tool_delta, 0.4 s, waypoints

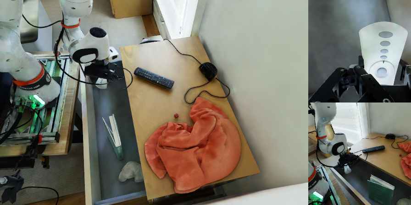R -278 935 656, -14 99 -2, -98 -13 15, 51. Camera 843, 1 88 48, 100 -1 0

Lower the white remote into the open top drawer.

R498500570501500500460
